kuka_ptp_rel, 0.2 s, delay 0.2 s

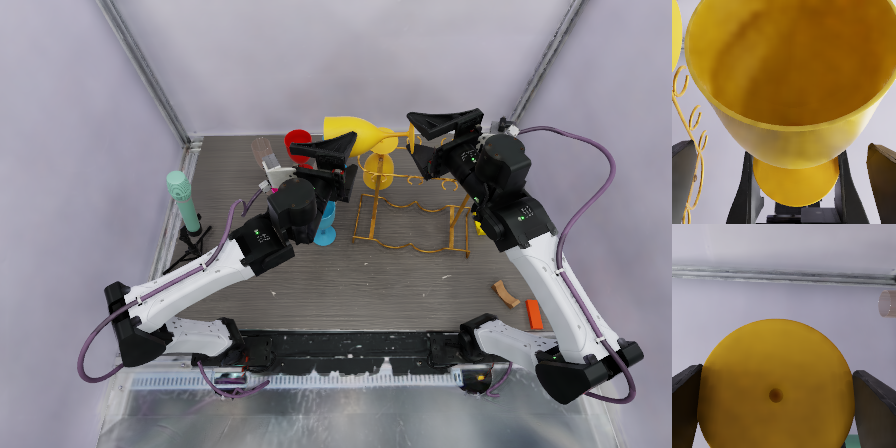R joints 23 62 76 -18 0 84, 322 -131 461, 92 39 -7, -2 -12 -99, 75. L joints -59 72 73 -1 -42 -94, 287 -2 445, 95 -30 -2, 3 5 100, 86. Camera -162 11 973, 49 2 -87, -1 -100 -3

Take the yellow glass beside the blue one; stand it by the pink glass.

R: GRIP(61.4)
L: PTP_REL {A1 1.15, A2 0.99, A3 0.69, A4 0.26, A5 1.06, A6 -0.02}
L: GRIP(86.9)
